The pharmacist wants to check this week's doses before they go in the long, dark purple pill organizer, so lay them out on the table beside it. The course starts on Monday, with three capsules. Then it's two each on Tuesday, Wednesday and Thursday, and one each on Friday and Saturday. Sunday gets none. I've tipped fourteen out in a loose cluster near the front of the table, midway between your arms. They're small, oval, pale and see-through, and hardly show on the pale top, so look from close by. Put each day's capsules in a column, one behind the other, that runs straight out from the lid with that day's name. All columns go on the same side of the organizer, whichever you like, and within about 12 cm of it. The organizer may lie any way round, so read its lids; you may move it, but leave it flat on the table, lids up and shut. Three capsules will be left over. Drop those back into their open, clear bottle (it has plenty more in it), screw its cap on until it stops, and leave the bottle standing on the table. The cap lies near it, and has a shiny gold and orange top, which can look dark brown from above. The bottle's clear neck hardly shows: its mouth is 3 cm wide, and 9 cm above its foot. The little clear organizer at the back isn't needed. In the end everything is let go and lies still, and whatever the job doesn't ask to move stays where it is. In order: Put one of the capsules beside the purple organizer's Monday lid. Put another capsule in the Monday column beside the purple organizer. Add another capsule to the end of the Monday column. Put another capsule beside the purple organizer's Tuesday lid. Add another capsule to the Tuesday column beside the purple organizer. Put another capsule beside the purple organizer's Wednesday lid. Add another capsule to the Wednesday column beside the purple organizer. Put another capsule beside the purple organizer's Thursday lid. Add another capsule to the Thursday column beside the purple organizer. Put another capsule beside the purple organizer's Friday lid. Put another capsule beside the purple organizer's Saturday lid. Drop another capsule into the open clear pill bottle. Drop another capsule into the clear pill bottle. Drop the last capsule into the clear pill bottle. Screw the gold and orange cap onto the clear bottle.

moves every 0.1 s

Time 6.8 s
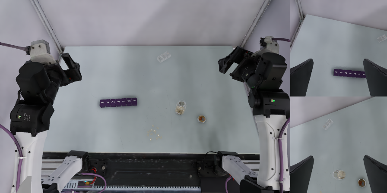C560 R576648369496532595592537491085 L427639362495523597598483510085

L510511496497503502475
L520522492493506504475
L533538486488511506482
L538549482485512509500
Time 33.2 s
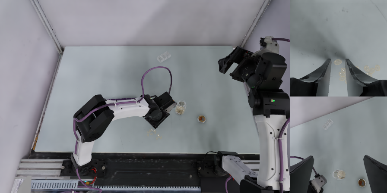C560 R576648369496532595592537491085 L508740348521596521568501426023

L499501500500499501483
L499501500500499501483
L499500500500499501488
L500500499499500500495
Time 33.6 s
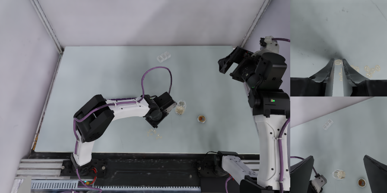C560 R576648369496532595592537491085 L508740348521596521568501426012

L500500499499500500495
L500500499499500500495
L500496500
L499492500
L499485500
L500477500
L495470502500498500490
L492463505501497498490
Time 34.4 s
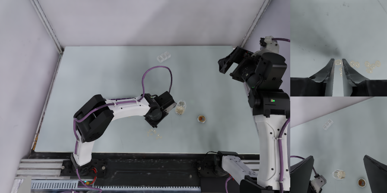C560 R576648369496532595592537491085 L506738347518597519568502426012

L473467509502494498490
L456469514502491497490
L442474517503489496490
L434482515502488498490
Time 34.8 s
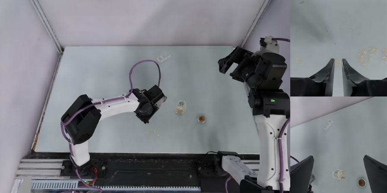C560 R576648369496532595592537491085 L493733351516596521575502434012

L441490512502491498490
L451494511502493497490
L470503508502497497490
L486510506503499496490
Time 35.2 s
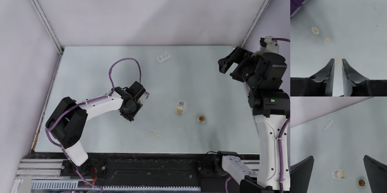C560 R576648369496532595592537491085 L477734353512597521582503442012

L500511505504501495490
L504511504504502495490
L506506506503502495490
L506504506503501496490
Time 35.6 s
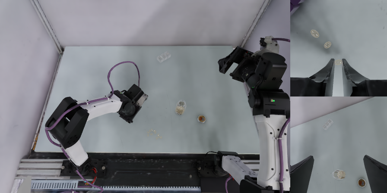C560 R576648369496532595592537491085 L476738353514596523581502442012

L505502505502501497490
L502502503
L501501502
hold
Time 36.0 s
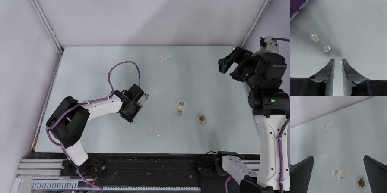C560 R576648369496532595592537491085 L477739354515596524581502442012

hold
L501500501500501498514
L500500500500501498513
L501499501500500499512
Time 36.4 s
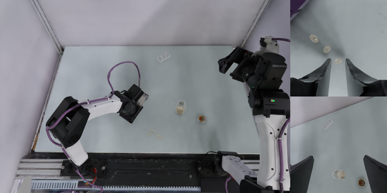C560 R576648369496532595592537491085 L477739354515596524581501441024

hold
L501498501
L501498501
L501498501
L501494501
L501491501
L501484501
L501476501
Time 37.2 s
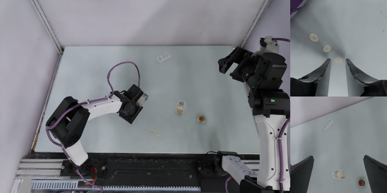C560 R576648369496532595592537491085 L477739353515596523581501441024

L508468498501505499500
L515463496502510498500
L526469488502520498500
L536478480501528499500
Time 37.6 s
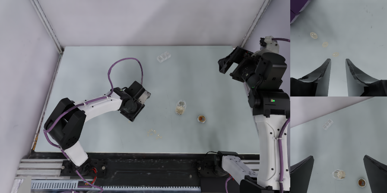C560 R576648369496532595592537491085 L481732353518596522575501434024

L542487474500534499500
L543491473500536500500
L542495475499536500500
L542498475499537501500
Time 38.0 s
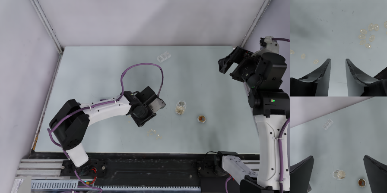C560 R576648369496532595592537491085 L493730345525595515549501413024

L542498474499537501500
L543497473500538501500
L543497473499538500500
L543496473499538500500
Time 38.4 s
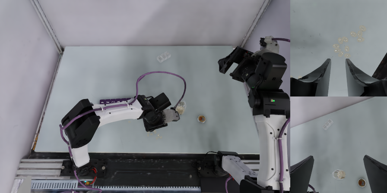C560 R576648369496532595592537491085 L506731338529596505515501401024

L540500473499537501500
L538503473499536501500
L526508478499527501500
L515512484498518501500
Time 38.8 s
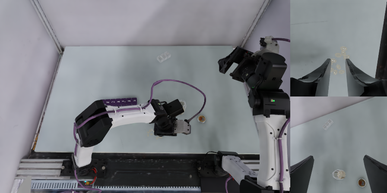C560 R576648369496532595592537491085 L517733332529596496485501401024

L506509491498510501500
L504504495499505500500
L504501495499504500500
L504500496
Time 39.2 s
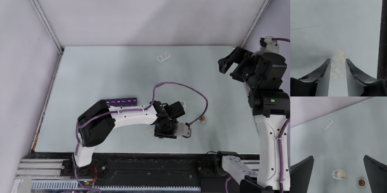C560 R576648369496532595592537491085 L517735331528596495480500402024

L504500495
L504500495
L504499496
L503499498
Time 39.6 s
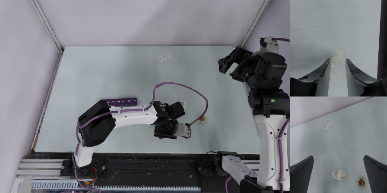C560 R576648369496532595592537491085 L517735331527596494479500402024

L503498498
L502497498
L501498498
hold
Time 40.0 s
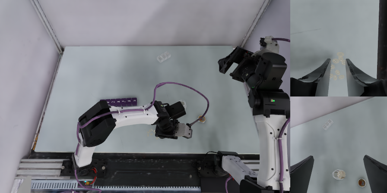C560 R576648369496532595592537491085 L518734331528596493478500403024

hold
L498500500
hold
hold
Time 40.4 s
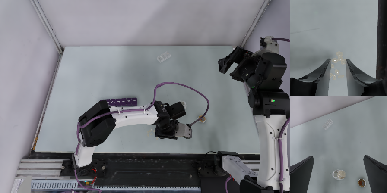C560 R576648369496532595592537491085 L518734330528596493478499403024

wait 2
L500505500
L501508499
L501511498
L501514498
L501515498
L499517498
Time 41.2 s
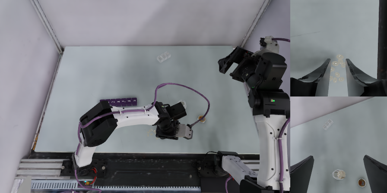C560 R576648369496532595592537491085 L519736330528596493477500403024

L497518498
L496516498
L496513498
L496510498
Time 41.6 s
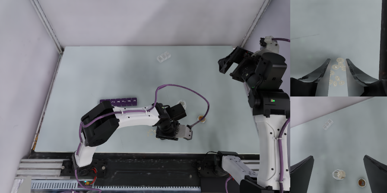C560 R576648369496532595592537491085 L519738330528596493477500403024

L496509498
L495510498
L495509498
L496508498
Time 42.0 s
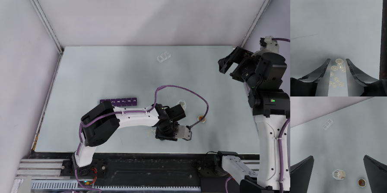C560 R576648369496532595592537491085 L519739330528596493477500403024

L498504499
hold
hold
hold
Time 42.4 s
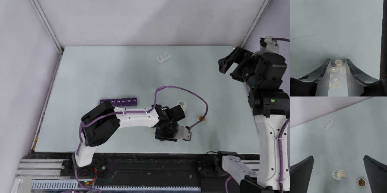C560 R576648369496532595592537491085 L518740330528596493477500403024

hold
L499500500500499500482
L499500500500499500482
L499500500500499500487
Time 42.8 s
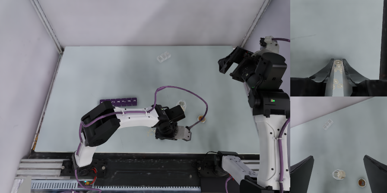C560 R576648369496532595592537491085 L518740330528596493478499402012

L500500500500500500495
L500500500500500500495
L500500500500500500495
L500496500
L500492500
L500484500
L500477500
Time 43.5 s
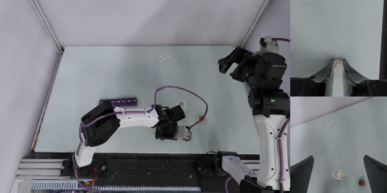C560 R576648369496532595592537491085 L518740330528596493478499402012

L493469505500498500490
L489462511501495499490
L475463526502488497490
L461466540503482496490
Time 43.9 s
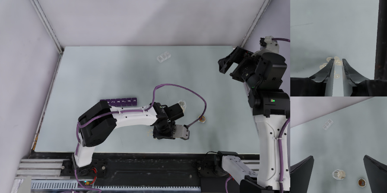C560 R576648369496532595592537491085 L515737329525597492480497402012

L447474551503477497490
L439484551502476499490
L440489548502477499490
L442490547502477499490
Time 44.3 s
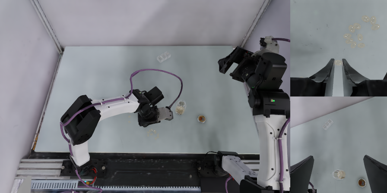C560 R576648369496532595592537491085 L495733346527596499508497400012

L444489548503477498490
L445487550504478498490
L448489547504479498490
L450491544504481499490
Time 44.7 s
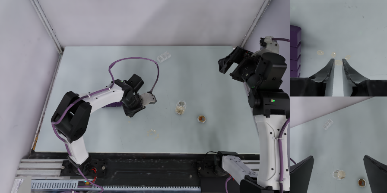C560 R576648369496532595592537491085 L478733360526596506533497406012

L465502531504487499490
L478511520504493499490
L491515511504499499490
L497515508503501500490
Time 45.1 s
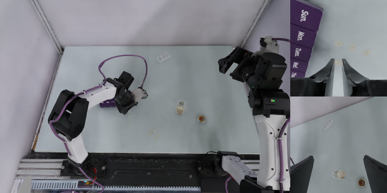C560 R576648369496532595592537491085 L471737364526596509542497409012

L499510509504501499490
L499508509503501500490
L498504507
L498501507
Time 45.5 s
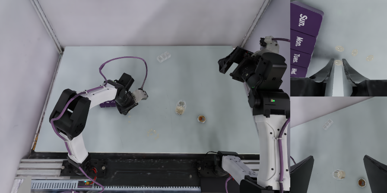C560 R576648369496532595592537491085 L471739365527596510542498409012

L498500507
L498500506
L497500506
L497500505
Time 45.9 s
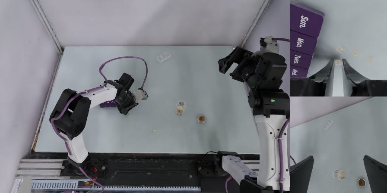C560 R576648369496532595592537491085 L471739365527596510542498409012

L497499505
L497499505
L498499504
L499499504
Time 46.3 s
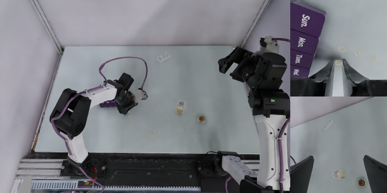C560 R576648369496532595592537491085 L471740366526596511541499409012

L500498503
L501498503
L501498502
L502498502
L502498502
L502498502
L501498502
L501498502
L501498501
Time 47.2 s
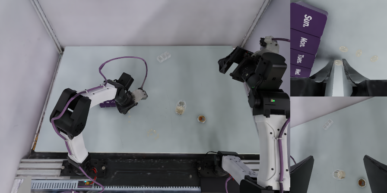C560 R576648369496532595592537491085 L471739366526596511541499409012

hold
hold
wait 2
L500500500500500499514
L500500500500500499513
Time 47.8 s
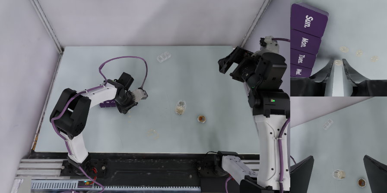C560 R576648369496532595592537491085 L471739366526596511541500409012

L500500499500500500512
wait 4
L500496499
L500493499
L500486499
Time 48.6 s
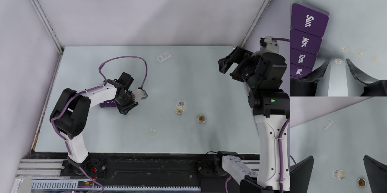C560 R576648369496532595592537491085 L471739366526596511541500409024

L500478499
L506471494500499499500
L511467488
L526473473500496500500
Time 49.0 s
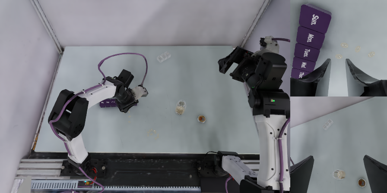C560 R576648369496532595592537491085 L472734366527596512542500409024

L540482460499493500500
L549490450499491501500
L549495448499488501500
L545498450499485501500
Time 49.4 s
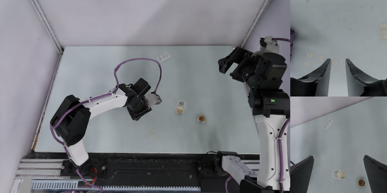C560 R576648369496532595592537491085 L487731354526596512542500409024

L544498453500483501500
L546498455501482500500
L548498457501483500500
L546502465501484500500
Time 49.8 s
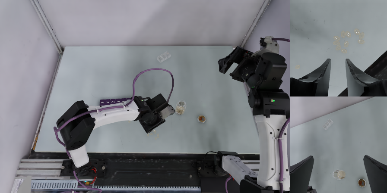C560 R576648369496532595592537491085 L504730336526596514551499414024

L539508471501485501500
L521515482501487502500
L510518492501490502500
L503512500502492501500
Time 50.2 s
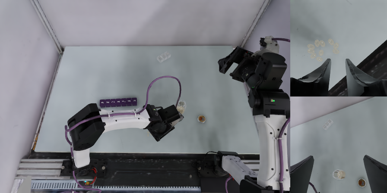C560 R576648369496532595592537491085 L511732329524596516557499418024

L501509502502495500500
L499507501501497501500
L498507500
L496507499501498502500
